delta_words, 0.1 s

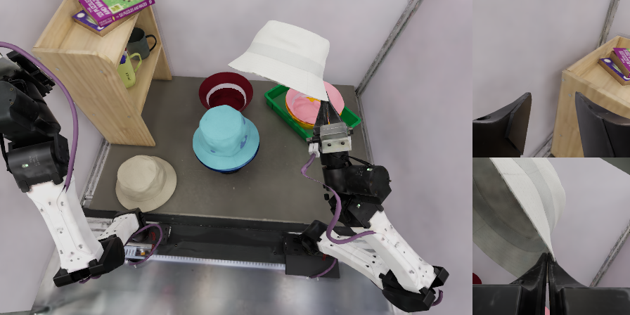R 193 422 371, -22 -55 81, 90 -44 -6, 0. L -470 388 414, -61 -19 77, 79 -9 60, 50. Camera 958, 0 88 47, 100 0 0

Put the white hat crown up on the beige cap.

R left 40 up 26 near 37 tipaway 18 cw 1 tipright 13 close 1 L right 0 tipaway 0 open 1
